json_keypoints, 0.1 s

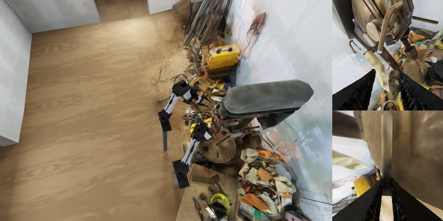R 432 114 27, 74 13 -66, -63 -21 -75, 19. L 423 253 330, 65 -76 -7, -63 -49 -61, 48. Camera -166 -408 1599, 13 48 -87, 96 -27 0
{"right": {"points": [343.1, 97.8, 105.9, 444.3, 117.9, 41.6, 419.8, 109.7, 12.3]}, "left": {"points": [344.7, 343.9, 338.0, 401.4, 236.5, 309.3, 444.2, 269.8, 351.0]}}

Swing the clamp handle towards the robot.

{"right": {"points": [349.9, 98.9, 105.9, 446.7, 109.9, 35.2, 434.1, 105.7, 20.2]}, "left": {"points": [347.7, 344.1, 360.5, 402.8, 235.7, 333.4, 440.4, 263.5, 381.7]}}
